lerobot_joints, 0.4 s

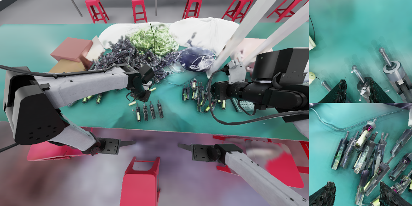R joints 5 60 57 -48 -5 -6, 284 -268 216, 61 14 -78, 23 -97 1, 46. L joints -38 107 75 -53 0 -21, 282 85 66, 8 -6 -100, -32 -95 4, 25. Camera 48 -14 563, 39 5 -92, 6 -100 -3
{"right_j1.pos": 5.4, "right_j2.pos": 60.0, "right_j3.pos": 56.8, "right_j4.pos": -48.3, "right_j5.pos": -4.7, "right_j6.pos": -6.4, "right_grip.pos": 49, "left_j1.pos": -38.5, "left_j2.pos": 106.8, "left_j3.pos": 75.4, "left_j4.pos": -52.6, "left_j5.pos": -0.4, "left_j6.pos": -20.7, "left_grip.pos": 27}

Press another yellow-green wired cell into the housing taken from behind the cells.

{"right_j1.pos": 5.4, "right_j2.pos": 60.0, "right_j3.pos": 56.8, "right_j4.pos": -48.3, "right_j5.pos": -4.7, "right_j6.pos": -6.4, "right_grip.pos": 49, "left_j1.pos": -35.8, "left_j2.pos": 118.9, "left_j3.pos": 92.5, "left_j4.pos": -59.0, "left_j5.pos": -0.2, "left_j6.pos": 4.9, "left_grip.pos": 27}
